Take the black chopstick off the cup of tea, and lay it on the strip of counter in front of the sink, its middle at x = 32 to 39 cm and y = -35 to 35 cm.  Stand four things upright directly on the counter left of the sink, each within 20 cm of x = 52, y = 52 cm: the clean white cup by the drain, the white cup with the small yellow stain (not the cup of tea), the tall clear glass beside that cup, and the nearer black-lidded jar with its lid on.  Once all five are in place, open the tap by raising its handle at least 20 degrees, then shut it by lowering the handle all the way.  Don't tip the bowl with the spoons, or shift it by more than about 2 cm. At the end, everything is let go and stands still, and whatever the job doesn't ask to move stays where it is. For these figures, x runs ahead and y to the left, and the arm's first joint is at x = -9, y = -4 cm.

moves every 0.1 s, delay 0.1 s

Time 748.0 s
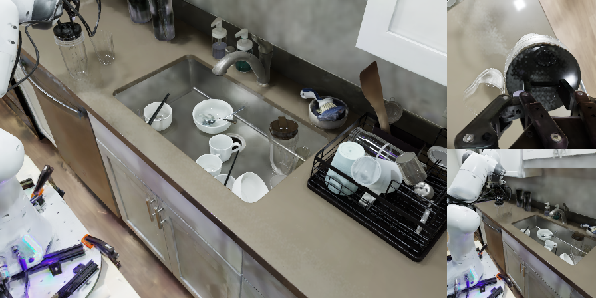C546 R360672569496600505403497476039e387589450

R502499499
R501499498
R501499498
R501499498
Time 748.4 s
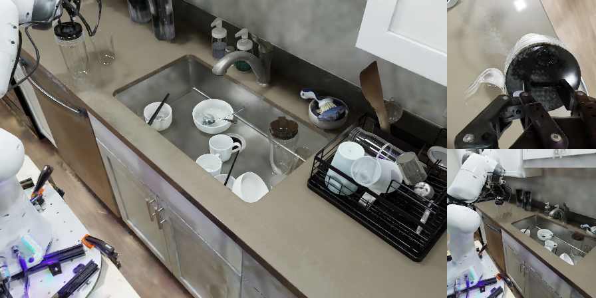C546 R360672570496600504403497476039e387590450

R500499498
R500499498
hold
hold
R499499498500500500516
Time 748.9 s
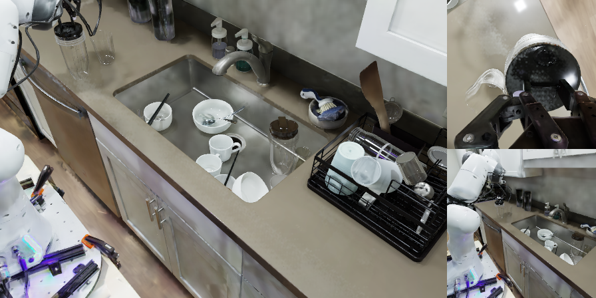C546 R361672569496600504403497476039e387590450

R499498498500500500516
R499497499500500500516
R499496499500500500509
R500485499
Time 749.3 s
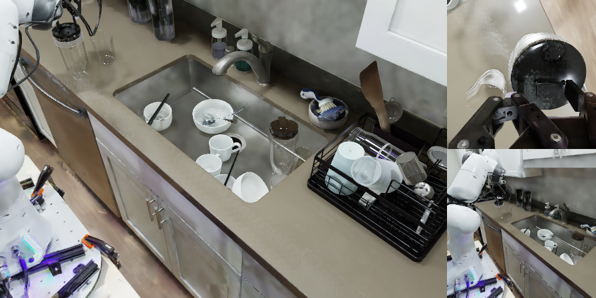C546 R361672569496600503403497476055e387590450

R500475499
R509467488500500500480
R518462476500501500480
R533471456499502500483
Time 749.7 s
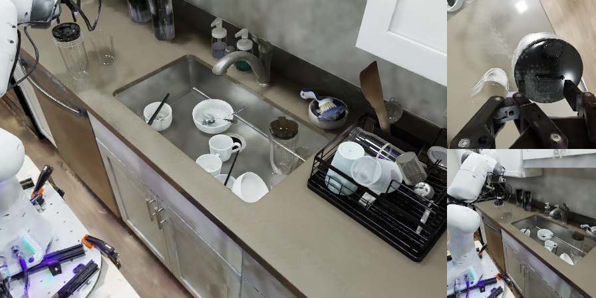C546 R363665569498600504403499477042e388586447

R545483439498503501493
R553495426497503501500
R556501421497503500500
R556507421498503499500
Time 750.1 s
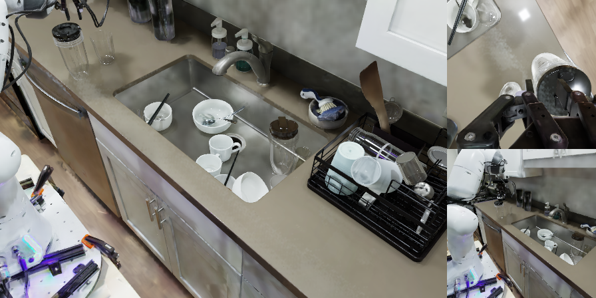C546 R379660554498600500402498482034e392576436

R554511422499503499500
R554517425500503499500
R555522429500503499500
R557529435501504499500
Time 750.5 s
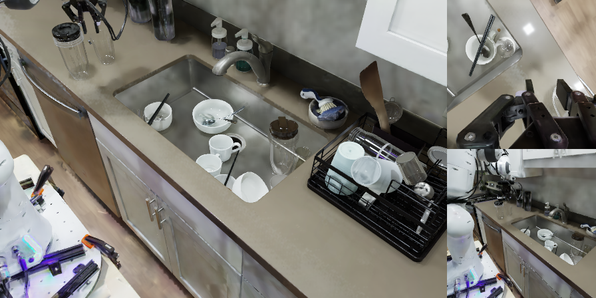C546 R397663535500600495401499486034e394566423

R558534440501504499500
R557541448501504499500
R556545454501504499500
R555549460501503499500
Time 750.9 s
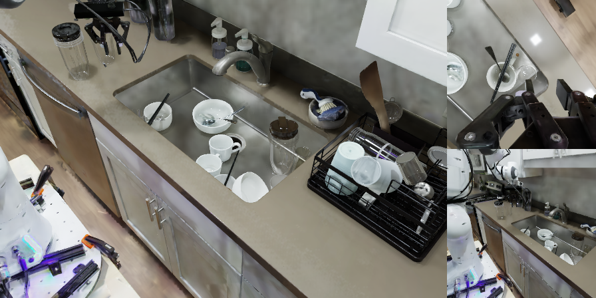C546 R417674519501600491400500492034e395563416

R555551464501503498500
R556553468501502498500
R555556472501502499500
R555558474501502499500
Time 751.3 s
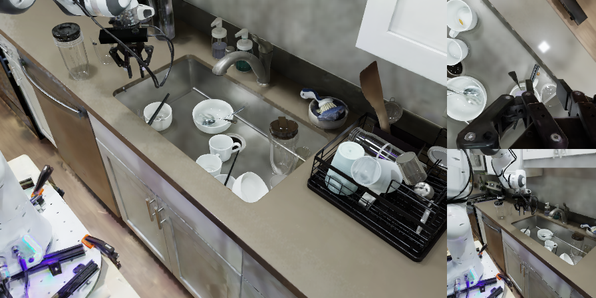C546 R435688508503599488400503497034e401565416

R555559475501502499500
R553561475502502499500
R551563475502502500500
R548565475502503500500
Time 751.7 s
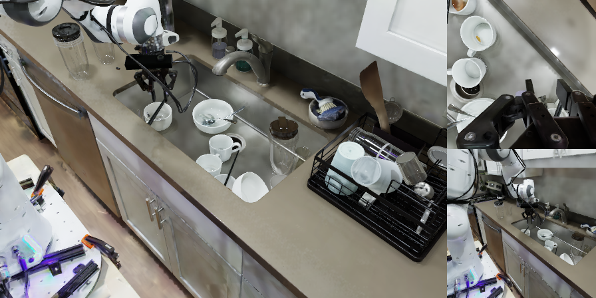C546 R453705498505599485400505501034e411571419

R546567476501503500500
R543569478501503499500
R541571480501503499500
R534568484502504499500
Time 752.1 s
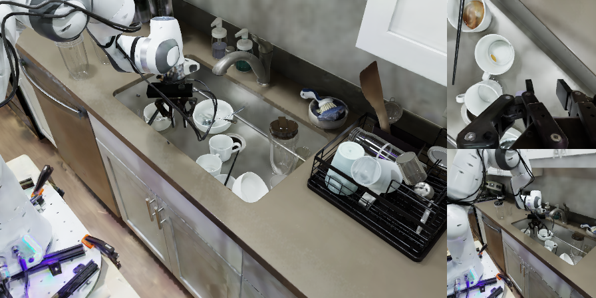C546 R467723487506598482400507505034e420580422

R529563487502504499500
R521550493503503499500
R515539498503502499500
R508524504504502499500
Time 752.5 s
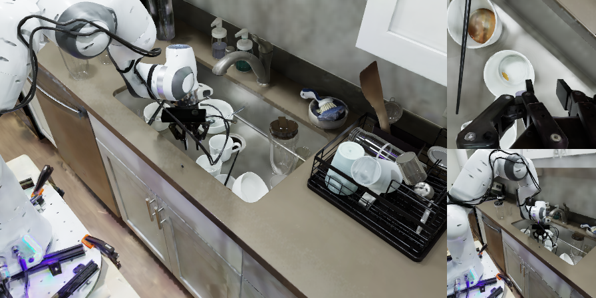C546 R475739480506598479401507507034e427589425

R503514508504501499500
R501507509504501499500
R500504509504500500500
R499504508504500500500
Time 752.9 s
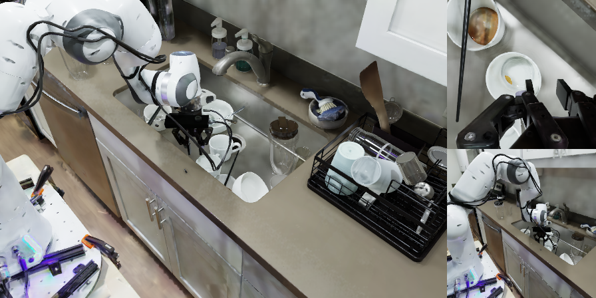C546 R476742480506598480401508508034e429592426

R498505507504500500500
R497505506503500500500
R497504503
R498502501
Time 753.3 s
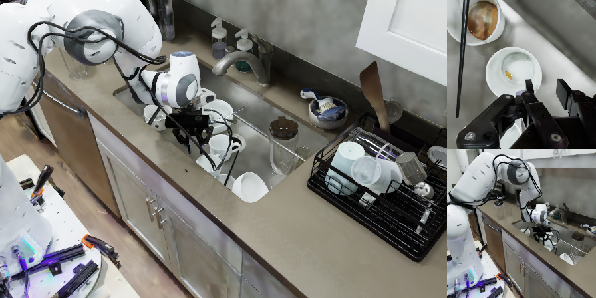C546 R476743482506598482401508508034e429592426

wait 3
R499499499
R499499499
R499499499
R499499499
R499499499
R499499499
R499499499
R499499499
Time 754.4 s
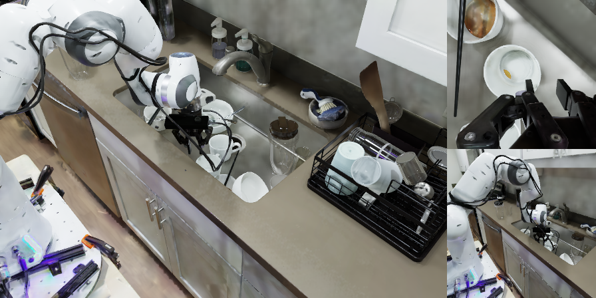C546 R476743482506598483401508508034e430593426

R499499499
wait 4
R501507498
R501516497
R502526496
R504534496
R505536497
R507534499
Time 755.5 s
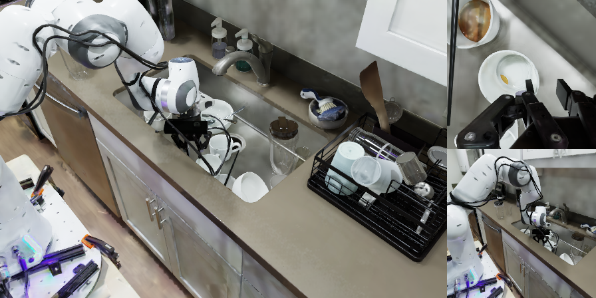C546 R474749480505598482401507508034e431595427

R509528502
R510522504
R510516505
R509512506
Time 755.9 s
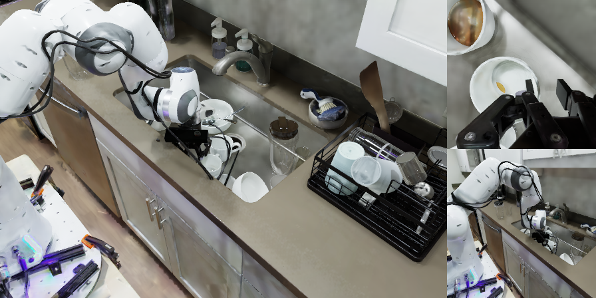C546 R475754479505598483401506509034e433599428

R508509506
R508508506
R508508505500500498466
R507508505500500499466
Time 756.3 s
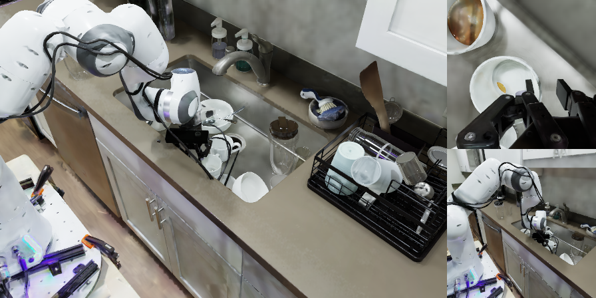C546 R475755479505598483401507509031e433600428

R506508504500500499470
R504506504500500499480
R502504503500500499489
R500502500499500500494
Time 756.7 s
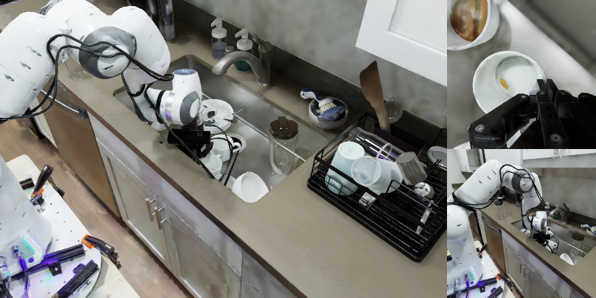C546 R477756480506598483401508509007e433601429

R499502499500500500494
R498502499500500501494
R498502498
R498502498
R498502498
R498502498
R497495498
R497488497
R496479496
R495470496
R495455495
R495440495
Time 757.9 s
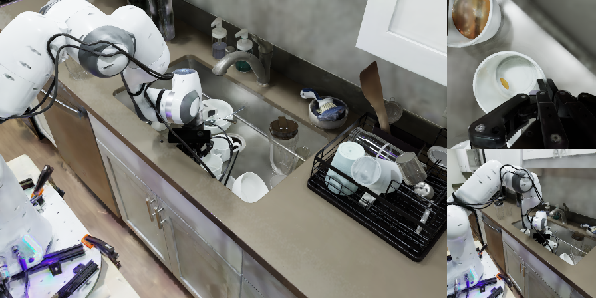C546 R477755481507598483401509509007e432600429

R494429493
R493422491
R489416492499494502494
R485412492499491502494
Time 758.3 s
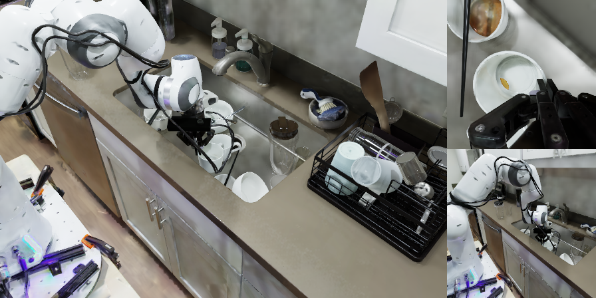C546 R479740483508599485401509509007e429591425

R470421506499487501494
R456431520499486501494
R443443533498484501494
R438451540498484501494
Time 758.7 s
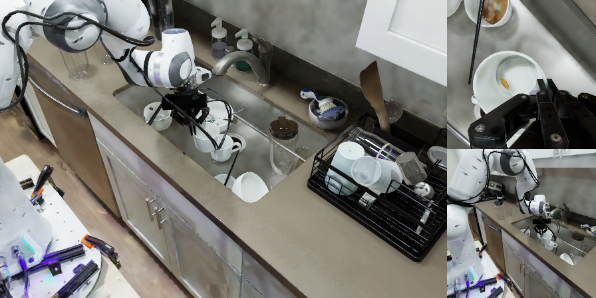C546 R471722492510599488401510497006e422581422

R438455543498484501494
R441456544498484500494
R445455544498484500494
R449455546498484499494
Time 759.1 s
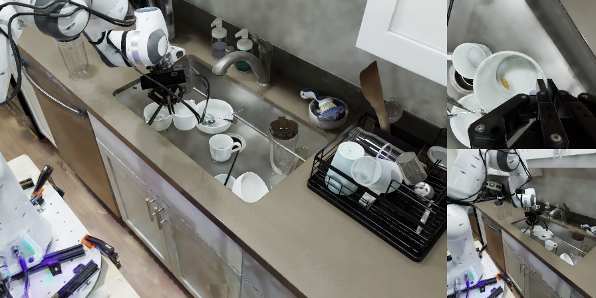C546 R452715508511599491402510482006e415578425

R450456548498484499494
R450458550499484499494
R449463551499484499494
R449467552498484499494
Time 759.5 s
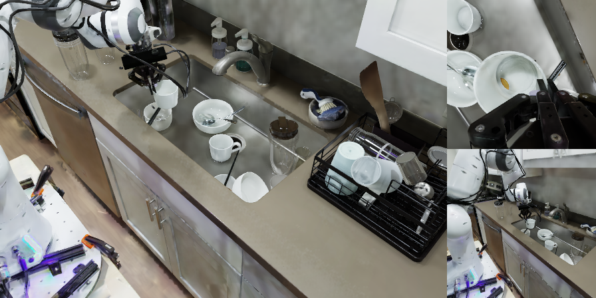C546 R435706525514599494406511468006e409578430

R449474554498483500494
R449480556498483499494
R450486558499483499494
R450489559499483499494
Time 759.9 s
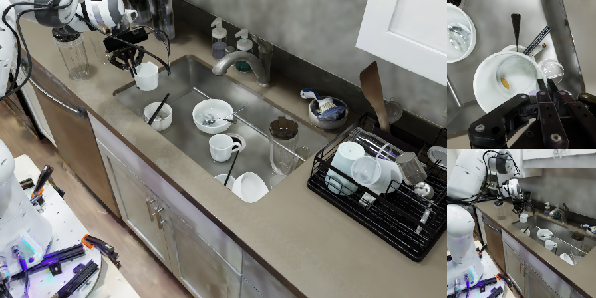C546 R417702541514599497412512454006e404581437

R454491557499484498494
R457491555499485498494
R468492546499487498494
R476494537498489499494
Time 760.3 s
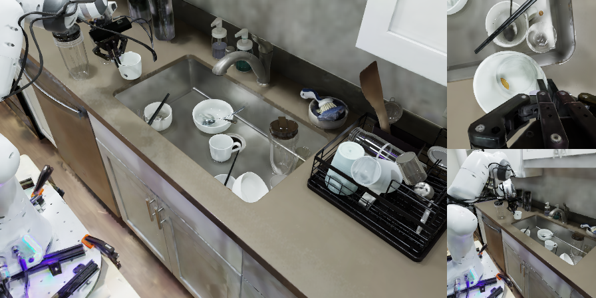C546 R400703557515599501419513443006e399589446

R487497526498492499494
R494499519498494499494
R500499513498496498494
R502499509498497498494
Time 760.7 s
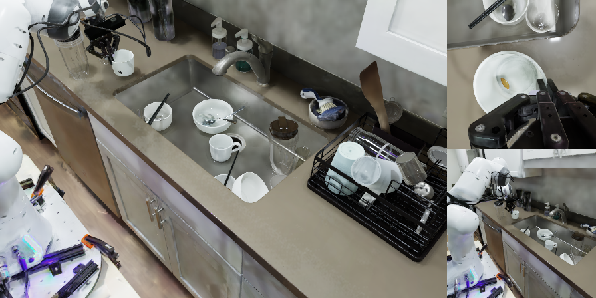C546 R394707563515599501422512439006e396596452

R503497505498497498494
R504496503499498498494
R505494502499498498494
R506494501499498498494
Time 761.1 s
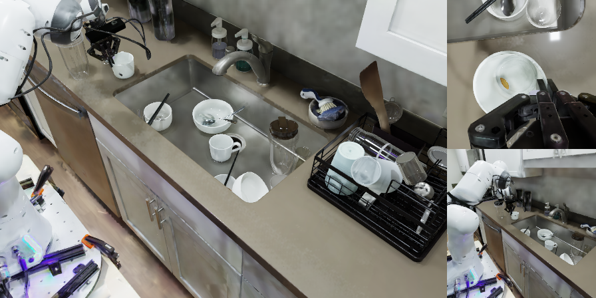C546 R394709564515599501422512438006e396599453

R506496500499498498494
R505498500499498498494
R505500500499498498494
R505502499
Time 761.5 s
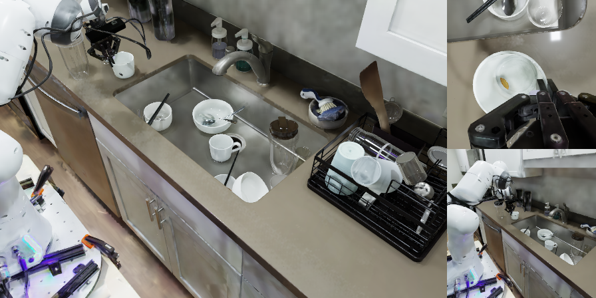C546 R394710565515599501423513438006e396600453

R505502499
R505502499
R505502499
R505502499
R505502499
R505502499
R505502499
R505502499
R505501499499499499526
R505501499499499499526
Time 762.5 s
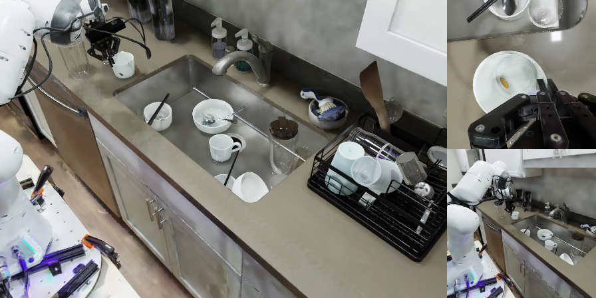C546 R394710565515599501423513438008e396600454

R505500499499499499524
R504494501499499499515
R501479502500499499506
R500467502
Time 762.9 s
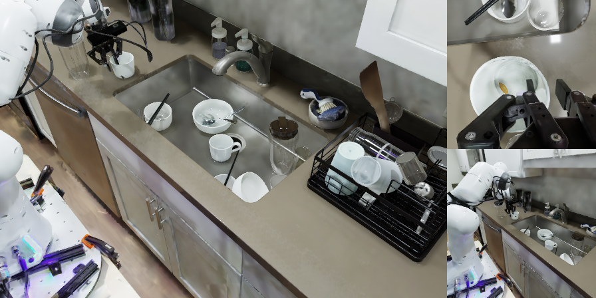C546 R395712564516599500422512438032e396601454

R499451498
R499438492
R510437473498501500493
R520443456498504501493
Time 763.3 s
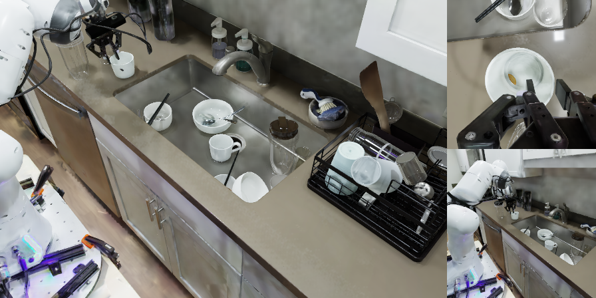C546 R396702567517598503422515439030e396597452

R535460436498508503495
R544475420498511504500
R549487414499513504500
R548494413500514504500
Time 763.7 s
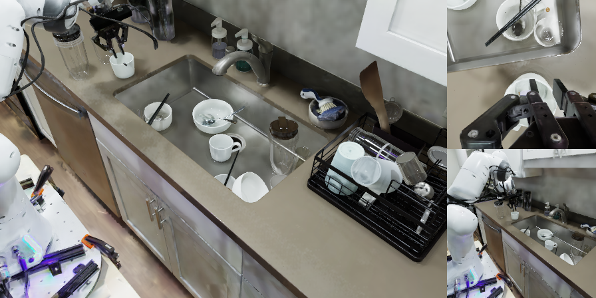C546 R409695554515599500417513446025e401586443

R547498415501514503500
R545501419501515503500
R546503422502515502500
R547505426502515502500
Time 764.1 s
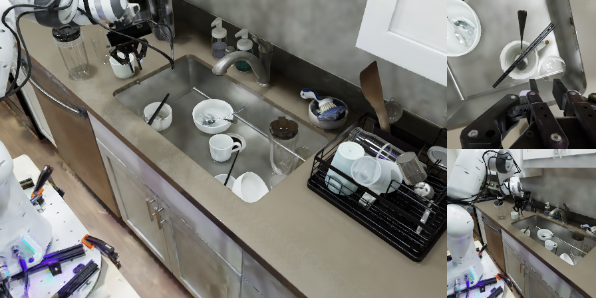C546 R427699534512599498410510459025e407578432

R548506428502516502500
R548506430502516502500
R548506432502515502500
R548506434502514503500
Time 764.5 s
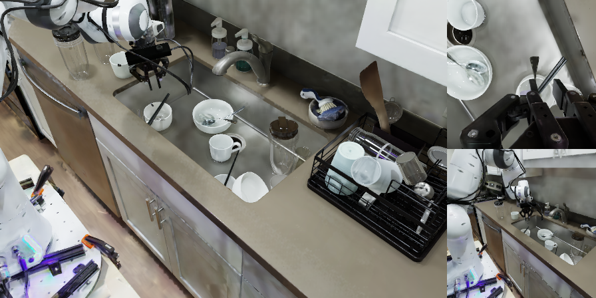C546 R446704517510599497404509474025e411574424

R547506435503514503500
R547507437503514503500
R548508439503513503500
R547510441503513503500
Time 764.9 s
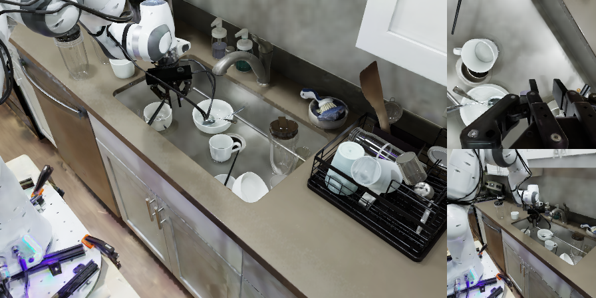C546 R465710499507600497401507490025e417574418

R548516447503513503500
R548523452503513503500
R549532460503513504500
R551538467503513504500
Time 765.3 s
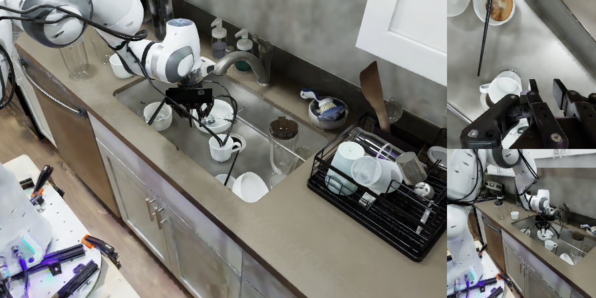C546 R482717482505600496400505505025e424577414

R553544477504513504500
R554549484504513504500
R549548492504512503500
R544545497504511503500
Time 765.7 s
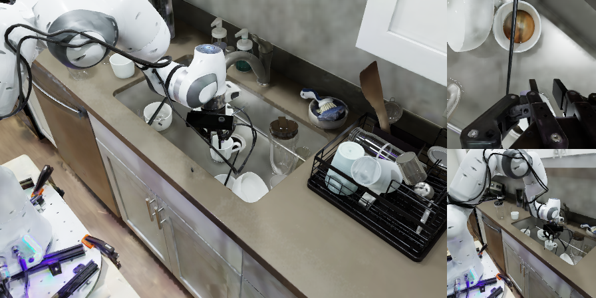C546 R498732473502600496402503519025e434588414

R534535503504508503500
R526525506504507502500
R516511507504504502500
R508501507503503501500
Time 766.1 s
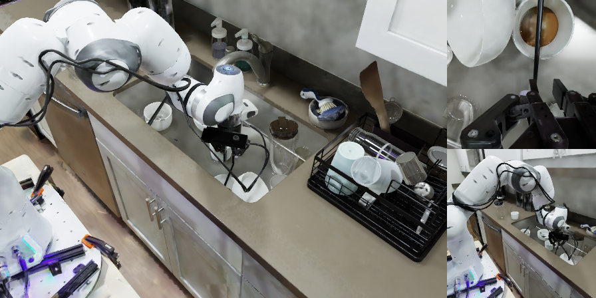C546 R506743472501600497403501525025e441598415

R504495506503502501500
R501492505503501501500
R499491504502501501500
R498492504502501502500
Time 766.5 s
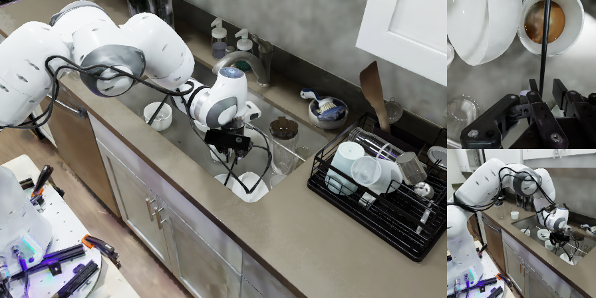C546 R508744473501600498404502526025e442601416

R498492503
R497493502
R497494499
R497495497
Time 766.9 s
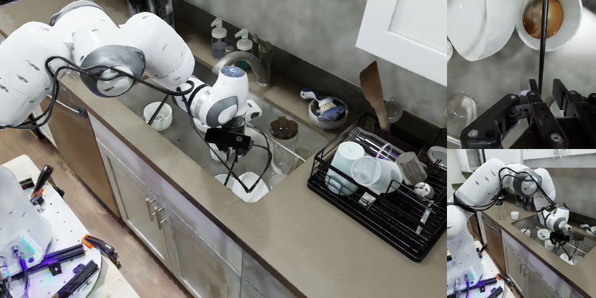C546 R508743475500600500404500527025e442601415

R497496496
R496497496
R496498497
R496499498
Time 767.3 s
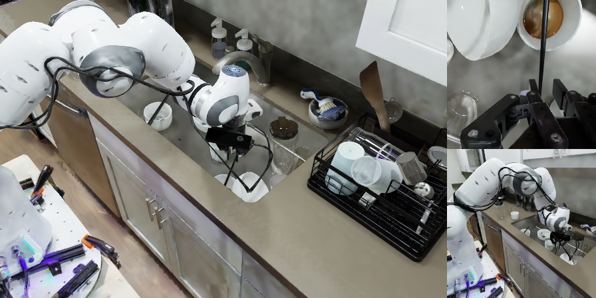C546 R508742474500600500404500527025e442600415

R497500498
R498500499
hold
hold
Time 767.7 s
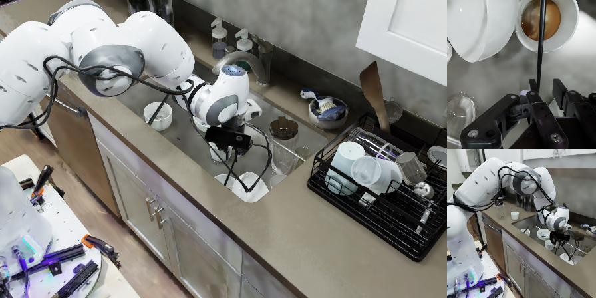C546 R507742474499600500404499527025e442600415

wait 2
R500508500
R500516500
R500524500
R502531501
R504533502
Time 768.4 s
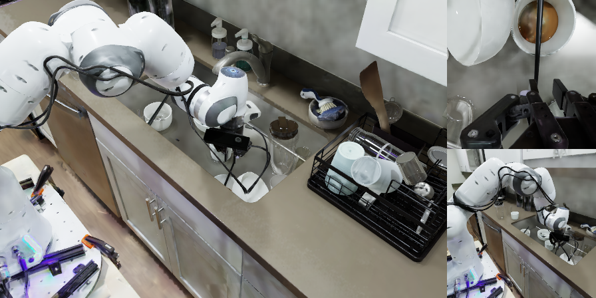C546 R505744473497600499404498527025e442601415

R507532505
R511527507502500496500
R513523508502500496500
R513518508501500496500
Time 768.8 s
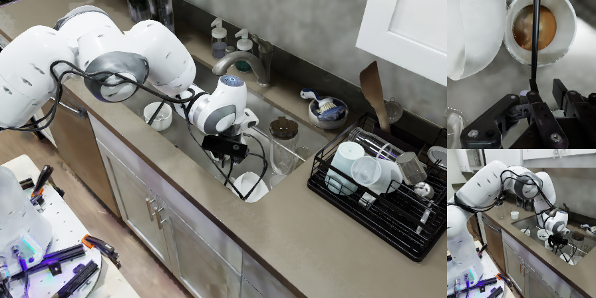C546 R503750472496600499404497527025e443604415

R513514508501500496500
R513512509501500496500
R513511508501500496500
R512511508501500496500
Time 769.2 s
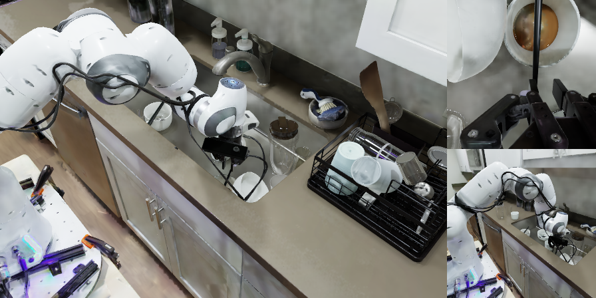C546 R504751472496600499404497527025e444605416

R512511508501500496500
R510511507500500497475
R507509505500500497475
R505505503500500498479
